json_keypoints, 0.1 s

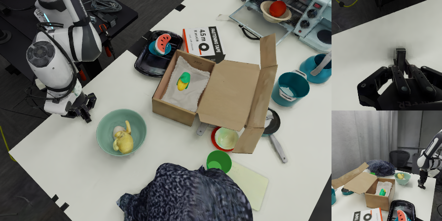R 453 -277 13, 0 0 -100, 31 95 0, 20. Camera 925 -379 790, -28 35 -89, 78 63 0
{"arm": {"points": [453.3, -277.3, 133.2, 447.2, -296.6, 13.2, 459.7, -258.4, 13.2]}}

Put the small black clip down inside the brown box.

{"arm": {"points": [452.4, -276.5, 144.3, 448.8, -286.1, 24.3, 455.2, -266.8, 24.3]}}
